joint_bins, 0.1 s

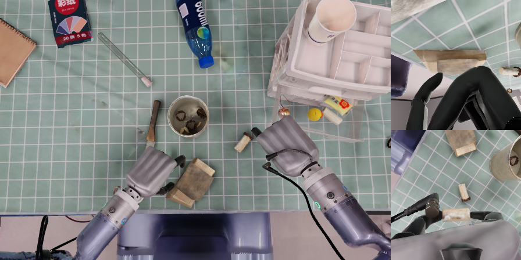R joints 67 -66 -27 -112 -54 69 -28, 387 -176 141, -2 17 -98, 81 58 9, 45, tips 0 91 124, -12 128 146, -13 78 80, -33 85 79, -50 86 72. L joints -52 -93 0 -105 49 62 37, 312 37 57, -22 -60 -77, 89 -45 9, 43, tips 16 91 123, 35 128 145, 29 86 80, 43 86 70, 61 88 61. Camera 347 -27 801, 11 2 -99, 3 -100 -2

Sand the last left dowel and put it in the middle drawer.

123 133 123 144 111 128 137 0 128 128 128 128 128 128 128 128 128 128 128 128 128 128 128 126 132 133 139 149 123 120 127 128 128 128 128 128 128 128 128 128 128 128 128 128 128 128
